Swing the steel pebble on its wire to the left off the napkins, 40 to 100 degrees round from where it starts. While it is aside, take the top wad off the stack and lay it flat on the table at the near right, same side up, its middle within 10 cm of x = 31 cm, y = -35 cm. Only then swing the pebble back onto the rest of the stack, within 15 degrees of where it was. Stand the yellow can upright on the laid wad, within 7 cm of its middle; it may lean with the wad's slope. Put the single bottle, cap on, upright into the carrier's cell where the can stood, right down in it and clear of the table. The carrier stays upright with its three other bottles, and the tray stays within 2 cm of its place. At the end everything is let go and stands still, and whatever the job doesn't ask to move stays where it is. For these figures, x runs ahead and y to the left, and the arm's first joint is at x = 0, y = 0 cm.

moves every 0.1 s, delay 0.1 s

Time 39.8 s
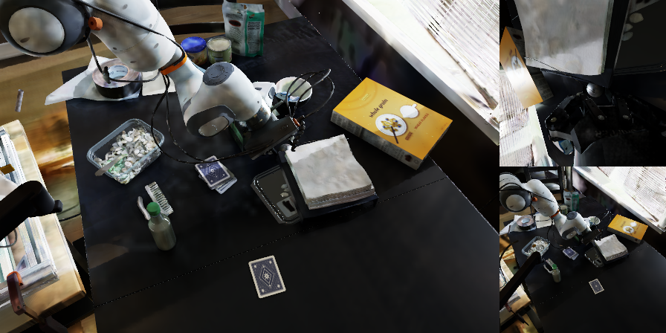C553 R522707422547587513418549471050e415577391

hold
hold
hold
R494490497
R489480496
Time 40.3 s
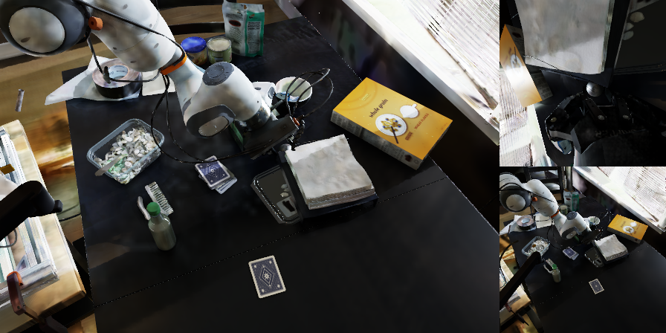C553 R522707422547587513418549470050e414576391

R483469494
R476460492500500501500
R474459489498499508460
R473461486496499515460
R475469483494499521460
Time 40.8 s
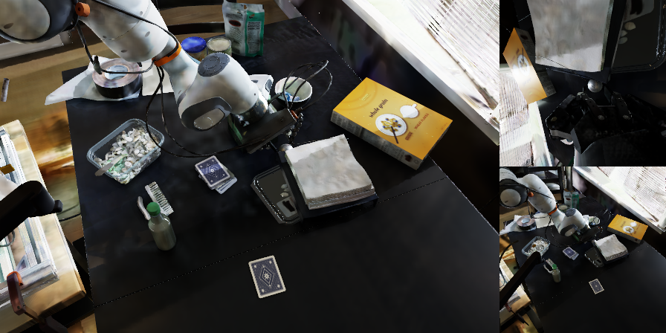C553 R518699420543589512416545469037e411569390

R480474481493499524463
R487480482493499525473
R495486484493499526482
R505493489494499521491
R513499494496499516500
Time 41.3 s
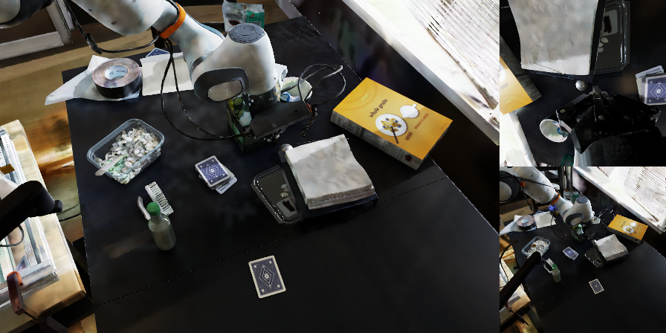C553 R513692414516599504408517466000e408563387

R517505498497499511500
R517510501498499508500
R517511502499499506500
R516509502499499505500
R515507501500499504500
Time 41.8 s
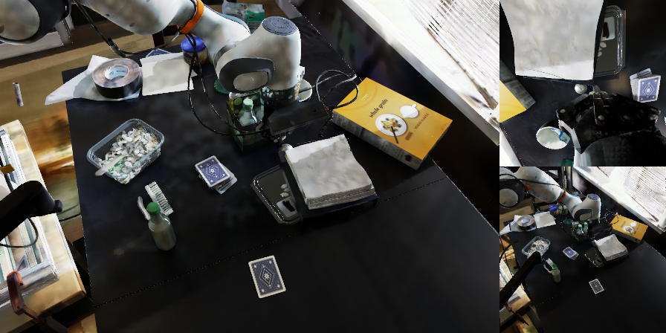C553 R516693413503600500407503465000e412569387

R515505500500500504500
R512503500500500503500
R509501500
R506500501
R504500501
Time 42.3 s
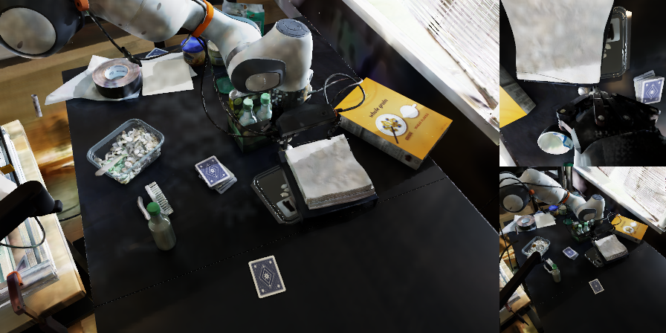C553 R520694413501600499406500465000e415575388

R502499500
hold
hold
hold
hold
